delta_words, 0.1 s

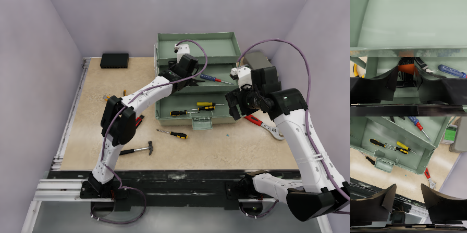R 251 618 376, -18 80 57, 90 -10 42, 72. L 22 702 611, -4 52 85, 100 -1 5, 48. Camera 864, 0 88 48, 100 0 0

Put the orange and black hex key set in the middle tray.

R right 0 tipaway 0 open 1 L right 2 down 3 away 8 cw 1 close 43
